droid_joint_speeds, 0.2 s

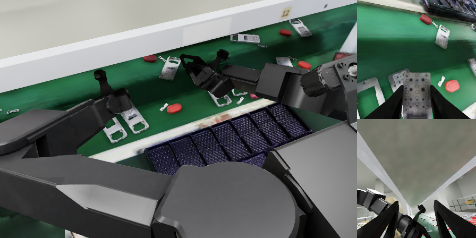R joints -53 7 61 -30 -29 65 -77, 540 9 233, 14 66 74, 99 -4 -16, 51. L joints 73 -46 -106 80 111 5 -3, 578 219 118, 69 -46 -56, -29 -88 37, 37. Camera -59 288 747, 59 -25 -77, -39 -92 0

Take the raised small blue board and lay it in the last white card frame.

[-0.02, -0.01, 0.03, 0.05, 0.06, 0.02, -0.06, 0.48, 0.11, 0.08, -0.08, 0.03, 0.20, 0.78, -0.25, 0.68]
